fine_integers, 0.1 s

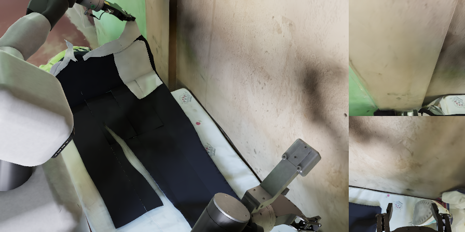R 463 -219 380, 80 12 -59, 15 -99 0, 70. L 498 729 256, 78 1 -62, 2 -100 2, 9. Camera 66 -481 1048, 31 62 -72, 89 -45 0
46320,-21885,37956,-27312,-2141,-13956,7040,49783,72871,25604,28244,445,13667,939

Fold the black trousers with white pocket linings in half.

46320,-21885,37956,-27312,-2141,-13956,7040,50076,67986,30960,28225,101,13921,0
